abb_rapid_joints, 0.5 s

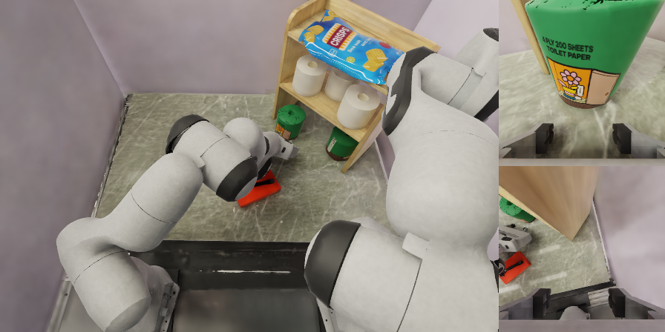R joints -52 -43 25 -147 18 106 21, 324 -428 395, 0 1 -100, -24 -97 -1, 60. L joints -48 57 10 -105 -10 204 39, 569 -130 29, 60 -33 -72, -49 -87 -1, 60. Camera -102 18 952, 51 -3 -86, -1 -100 3
T_ROB_R: MoveAbsJ [-51.5,-42.8,25.3,-146.6,18.0,106.0,21.2], vmax, fine, tool0;
T_ROB_R: g_MoveTo 60.3;
T_ROB_L: MoveAbsJ [-48.4,56.7,9.5,-105.2,-9.7,204.0,38.5], vmax, fine, tool0;
T_ROB_L: g_MoveTo 60.3;

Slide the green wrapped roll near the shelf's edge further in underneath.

T_ROB_R: g_MoveTo 60.1;
T_ROB_L: MoveAbsJ [-50.5,64.8,13.3,-86.6,-12.9,194.0,37.6], vmax, fine, tool0;
T_ROB_L: g_MoveTo 60.5;
